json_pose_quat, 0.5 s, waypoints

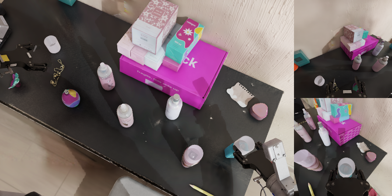R 419 -155 144, 52 62 -58, 76 -65 -1, 49. L 367 535 229, 70 -39 -60, -48 -88 0, 70. Camera 120 31 1030, 32 17 -93, 46 -89 0
{"right": {"position": [0.419, -0.155, 0.144], "rotation": [0.195, -0.807, -0.373, -0.414], "gripper": 0.049}, "left": {"position": [0.367, 0.535, 0.229], "rotation": [0.112, 0.865, -0.223, 0.435], "gripper": 0.070}}

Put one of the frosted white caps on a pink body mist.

{"right": {"position": [0.421, -0.154, 0.172], "rotation": [0.200, -0.805, -0.372, -0.417], "gripper": 0.006}}
